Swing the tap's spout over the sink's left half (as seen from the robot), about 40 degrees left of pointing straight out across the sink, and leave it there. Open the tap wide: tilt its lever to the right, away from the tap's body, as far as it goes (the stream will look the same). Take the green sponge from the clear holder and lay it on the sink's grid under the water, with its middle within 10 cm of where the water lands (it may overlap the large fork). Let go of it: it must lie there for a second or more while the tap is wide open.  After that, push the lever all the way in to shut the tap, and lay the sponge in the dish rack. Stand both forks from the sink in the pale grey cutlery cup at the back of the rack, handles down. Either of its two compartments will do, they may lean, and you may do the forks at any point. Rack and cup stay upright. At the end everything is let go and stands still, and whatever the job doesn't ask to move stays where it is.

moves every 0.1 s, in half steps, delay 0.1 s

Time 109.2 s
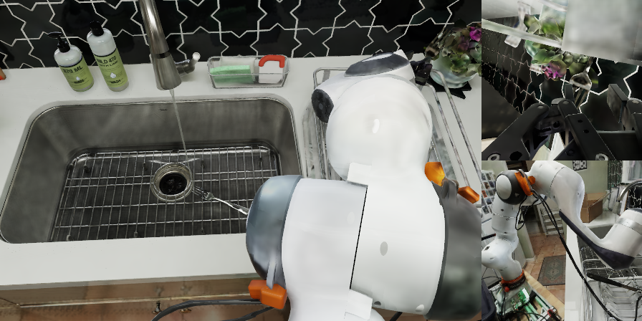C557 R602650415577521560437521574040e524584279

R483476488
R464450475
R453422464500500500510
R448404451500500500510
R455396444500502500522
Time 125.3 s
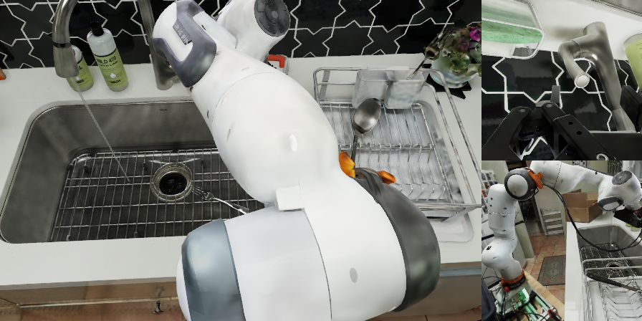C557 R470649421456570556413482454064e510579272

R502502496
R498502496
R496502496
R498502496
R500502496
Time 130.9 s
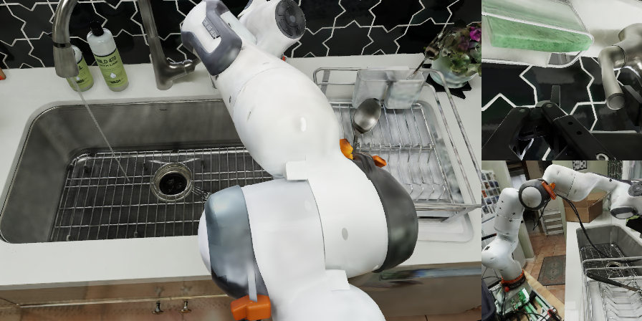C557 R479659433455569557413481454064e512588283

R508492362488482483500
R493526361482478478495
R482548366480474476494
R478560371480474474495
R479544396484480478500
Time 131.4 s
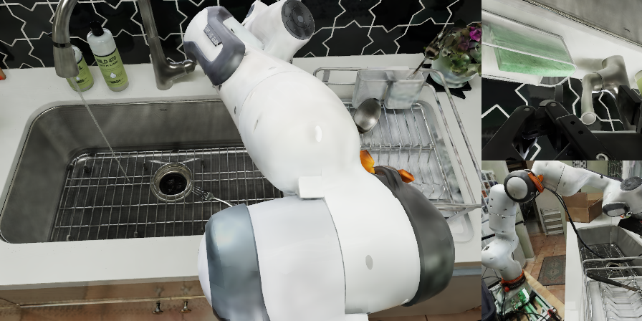C557 R481661418458576549416488446058e514581275

R477544398484480478500
R475544395484478478500
R476550389482476476500
R481534404486480481500
R483534402486480481495
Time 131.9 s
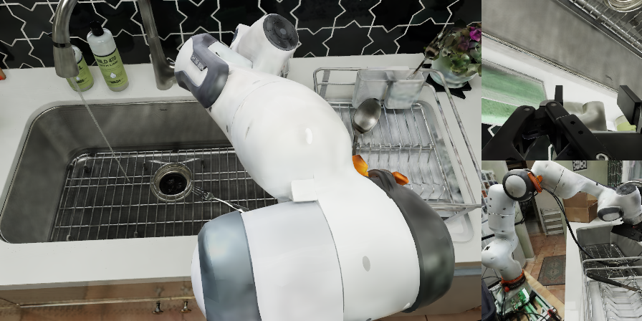C557 R479673407462585538422493437058e512579273

R483536398486478479495
R484546390484476474500
R485532404486482479500
R482536406486482479500
R482540406484480478500
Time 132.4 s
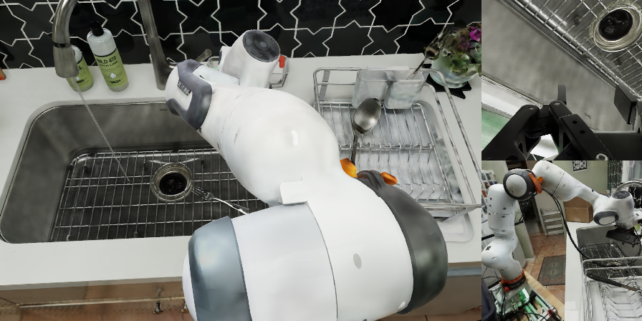C557 R476684397469591528430498428053e511579272

R483550402482478474500
R485534418486484481500
R483542426486486479500
R478552434486486479500
R476568434484482474500
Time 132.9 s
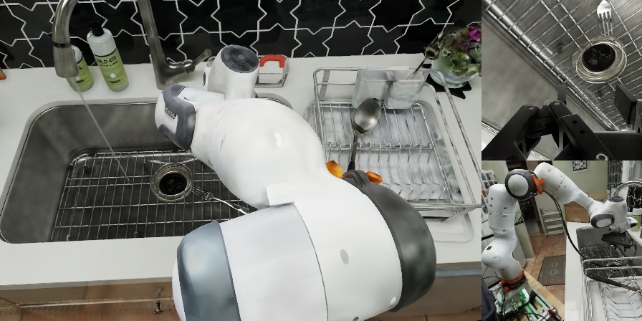C557 R474694387476596518441500419053e508579272

R479552446486488481500
R476556454486488479500
R475558462486488477500
R469566467484484472500
R470550475488488479500
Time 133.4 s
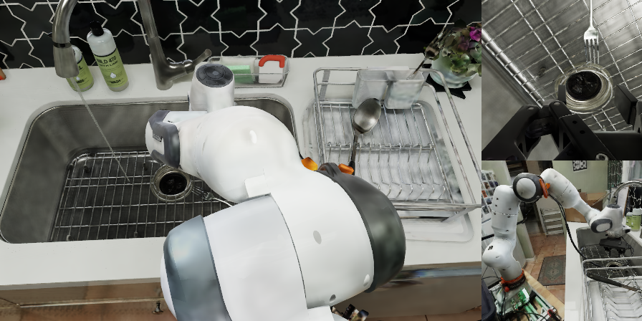C557 R470707380486599509451501413053e505583276

R469556483488490479500
R473560486488488477500
R475566486488488477500
R477552488490490479500
R483546490493496483500
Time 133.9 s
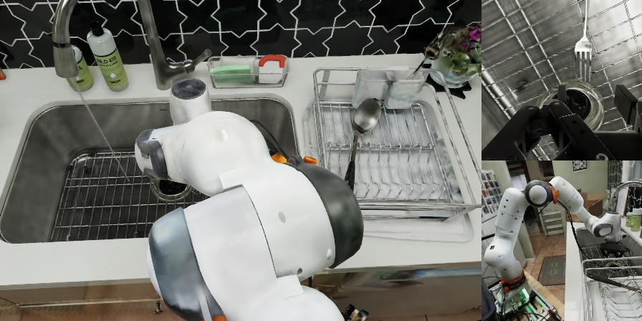C557 R465721377496600501461500408053e499590282

R491538493497500488500
R496530496497502490500
R498522496499502490500
R496516498501504492500
R494510497503504492500
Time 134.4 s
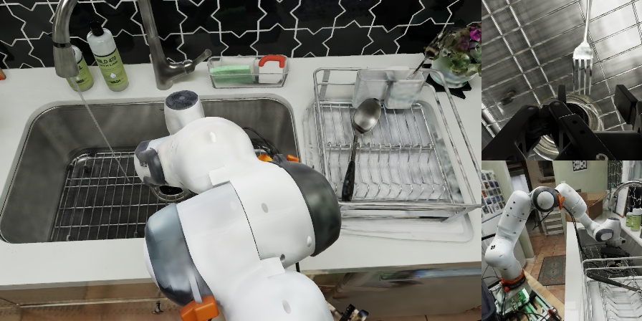C557 R464731376500600498464498407053e496597287

R492506497503504492500
R492504497503502492500
R492504497503502492500
R492506499503504492500
R492500499505504494500
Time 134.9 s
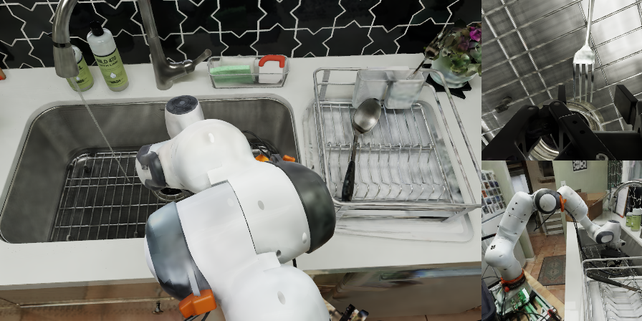C557 R464736376501600497464497407053e496599289

R492494499505504494500
R492490499505504494500
R492486497503504494500
R492484497503504494500
R492484497503504494500
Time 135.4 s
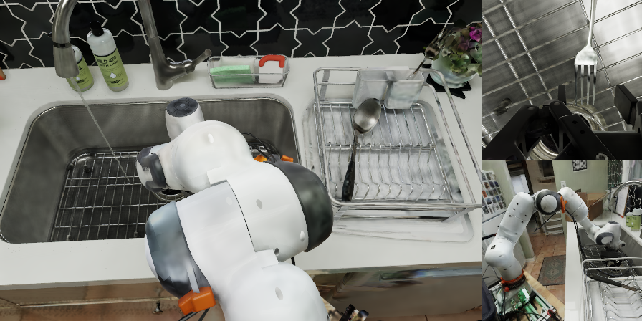C557 R464737376501600497464498407053e495600289

R494486495503502494500
R497488494
R501488494
R505488494
R507490495
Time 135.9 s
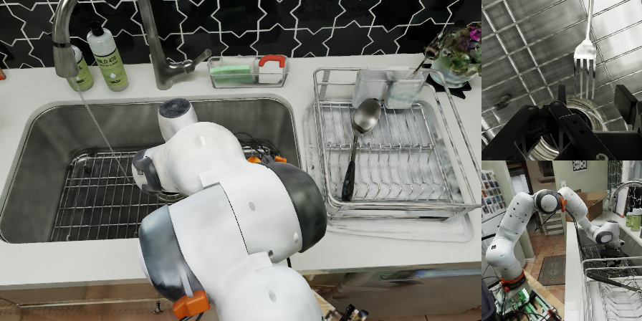C557 R462736377503600499463500407053e494600289

R507492493
R505496490
R503500488
R503500488
R503500490
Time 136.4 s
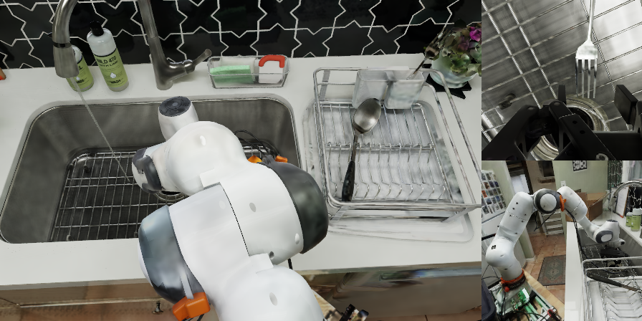C557 R463735377503600499463500407053e494599288

R501500494
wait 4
R498514504
R495526506
R495534508
R493540509
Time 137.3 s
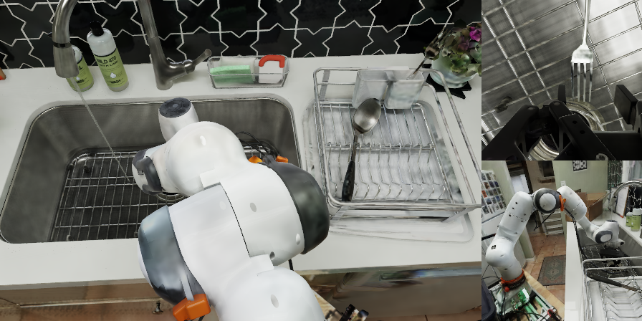C557 R464735375504600498463500407053e494599288

R493542513
R492540517
R492538521
R490536525
R490536527
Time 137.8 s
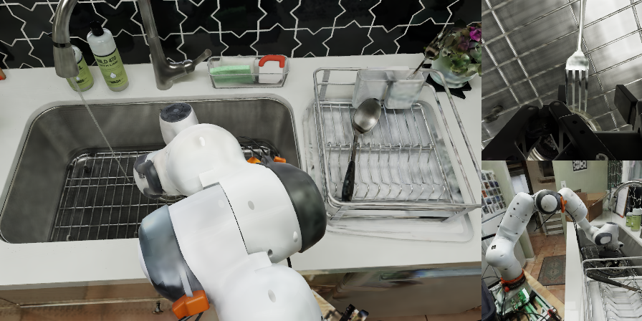C557 R464739373504600496463498407053e494600289

R489534529506500503500
R489532529506502503500
R489528529506502503500
R489524529506502503500
R487522529506502503500
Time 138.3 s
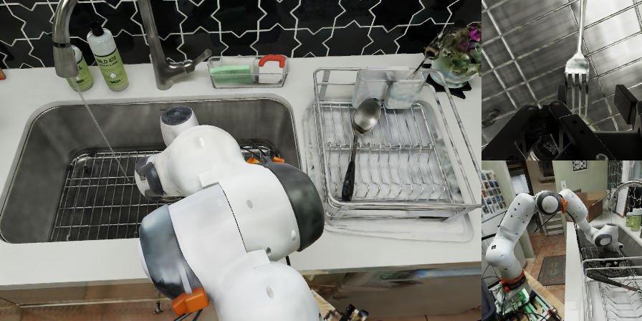C557 R464741373504600496463498407053e493602290

R487520529506502503500
R490520525504502502460
R492516517502500500460
R495510510502500500460
R497502506502500500460
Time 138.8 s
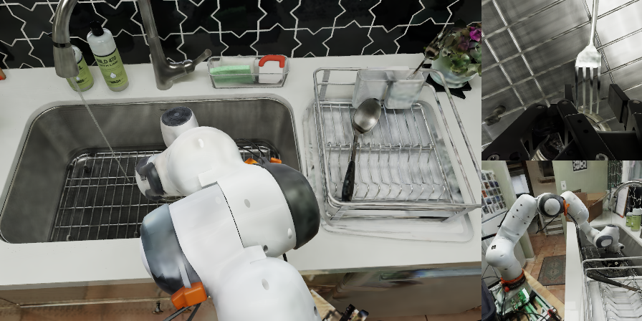C557 R463744376504600498463500407037e493605291

R500496500500500500468
R502494498500500500474
R502496496500500500475
R503496494500500500475
R503496494
R503496494
R503496494
R503496494
R503496494
R503496494
R503496494
R502496496
R502496496
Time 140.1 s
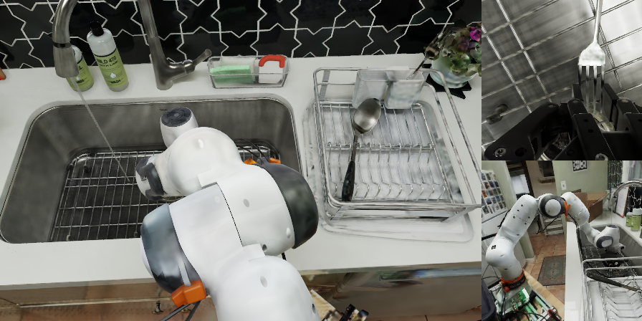C557 R462745377503600499463500407025e493605292

R502494496
R500496498
hold
hold
hold
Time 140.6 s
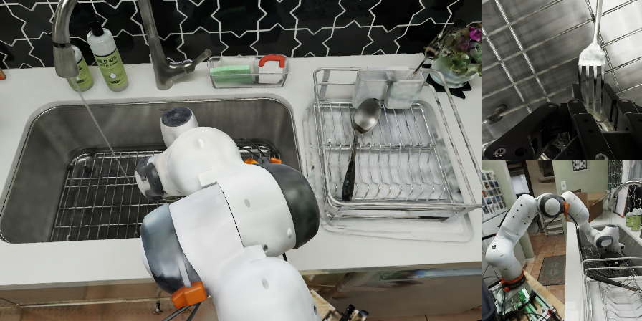C557 R463744377503600499463500407025e493604291

hold
R504454502500506500490
R506406503500512502490
R514364505502526502490
R522336500502538504490
R527328494502548504490
